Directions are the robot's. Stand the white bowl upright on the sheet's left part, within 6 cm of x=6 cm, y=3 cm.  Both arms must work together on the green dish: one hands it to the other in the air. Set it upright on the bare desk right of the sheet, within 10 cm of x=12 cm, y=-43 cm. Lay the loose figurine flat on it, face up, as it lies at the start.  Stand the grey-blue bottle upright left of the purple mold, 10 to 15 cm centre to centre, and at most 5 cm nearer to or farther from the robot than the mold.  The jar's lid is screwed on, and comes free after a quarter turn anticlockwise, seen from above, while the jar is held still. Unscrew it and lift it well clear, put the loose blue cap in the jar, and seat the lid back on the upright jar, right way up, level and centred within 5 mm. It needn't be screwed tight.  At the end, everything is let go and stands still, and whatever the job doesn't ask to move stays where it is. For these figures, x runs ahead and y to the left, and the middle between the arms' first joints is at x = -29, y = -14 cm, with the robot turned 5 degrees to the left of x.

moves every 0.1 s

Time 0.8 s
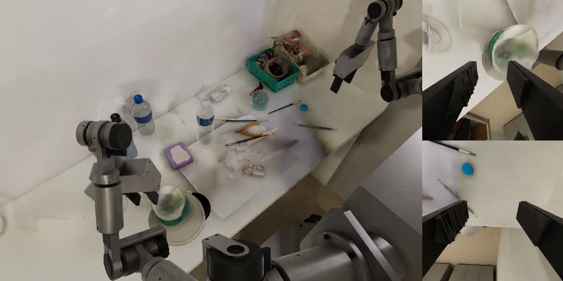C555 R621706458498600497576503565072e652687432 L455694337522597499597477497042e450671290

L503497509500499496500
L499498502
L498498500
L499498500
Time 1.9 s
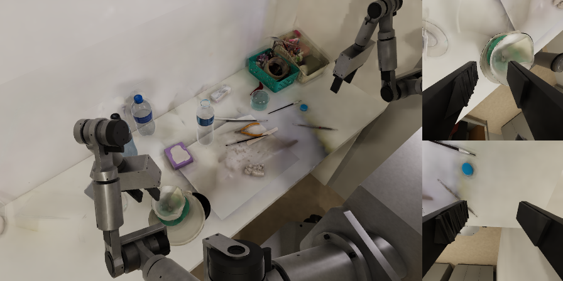C555 R621706458498600497576503565072e652687432 L456695339525597500597475497042e451672291

L503523498
L505526499
L504523498
L504518498
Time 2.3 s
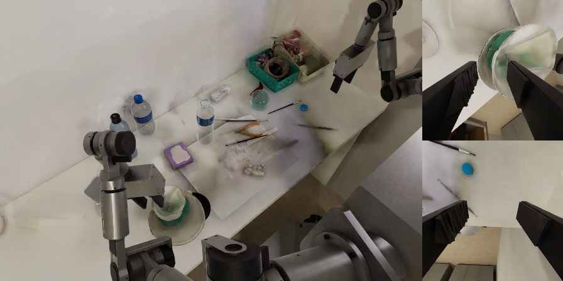C555 R621706458498600497576503565072e652687432 L457705339525597500597475498042e453676286

L503509499500500500460
L501502499500500500460
L500500500500500500485
hold
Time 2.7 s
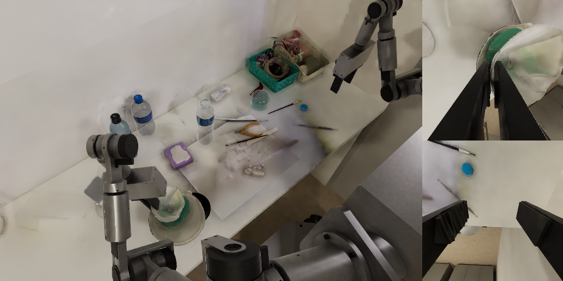C555 R621706458498600497576503565072e652687432 L458707338525597500597475498004e454677285

hold
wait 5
L500491501
L501482501
L517485516
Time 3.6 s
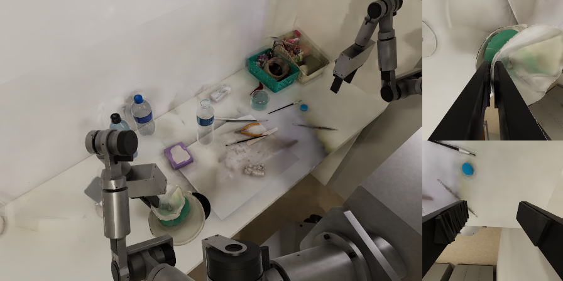C555 R621706458498600497576503565072e652687432 L459703340525597499597475498004e454676289

L532490531
L542502538
L546512541
L545523540
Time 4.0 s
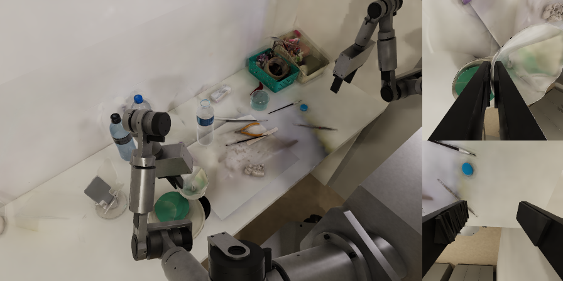C555 R621706458498600497576503565072e652687432 L477705356525597500597475497004e463676301

L541531537
L540537533
L536540531
L525538519
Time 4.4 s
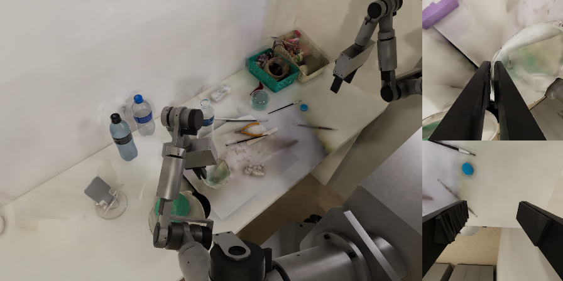C555 R621706458498600497576503565072e652687432 L493721371525597500597475497004e473679307

L512536509
L505527503
L501519499
L500510499500500500533
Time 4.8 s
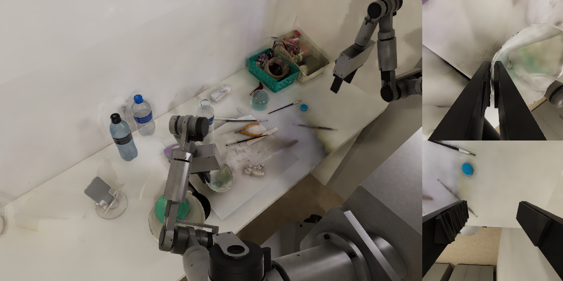C555 R621706458498600497576503565072e652687432 L494731372525597500597475498014e476681306

L500502499500500500533e495498499
L500500500500500500512e495497500
hold
hold
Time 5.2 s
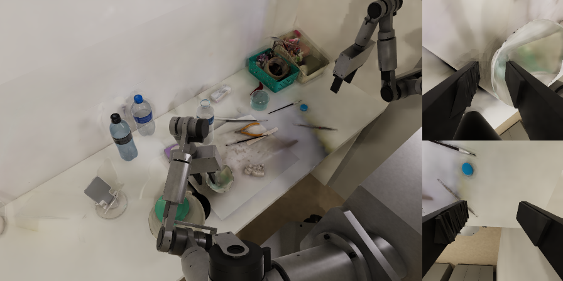C555 R621706458498600497576503565072e652687432 L495731372525597500597475497037e475681305

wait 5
L498492500
L496483500
L489471494502496497500
L484461486504492493500
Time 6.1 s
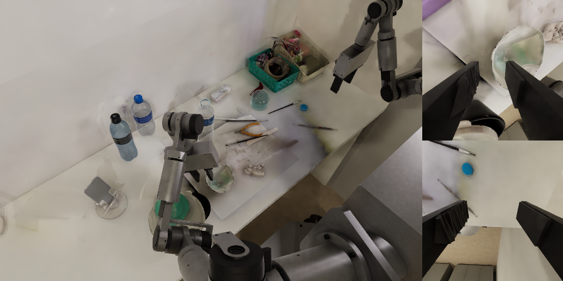C555 R621706458498600497576503565072e652687432 L492722370528596502596472500037e472681303

L478459475507485487500
L474461465510479483500
L471468460511478482486
L470474458510477480486
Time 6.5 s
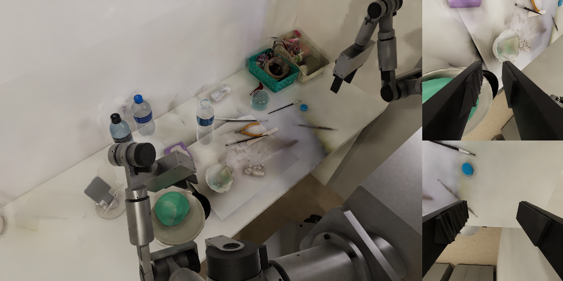C555 R621706458498600497576503565072e652687432 L481706355548583527581446522026e467687284

L470485457510476480495
L471493458510477481500
L470501457510477480500
L470506457510477480500
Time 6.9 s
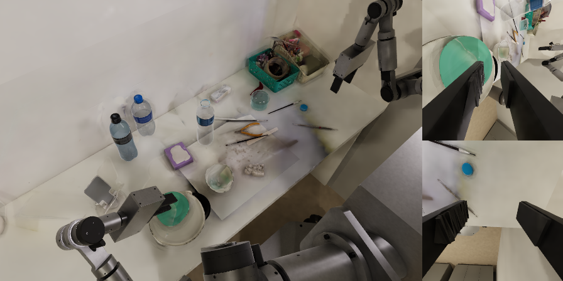C555 R621706458498600497576503565072e652687432 L468703337555560558551421534023e474694259

L473510459508478482500
L476512463508480484500
L483510473506486488500
L488507483503491492500
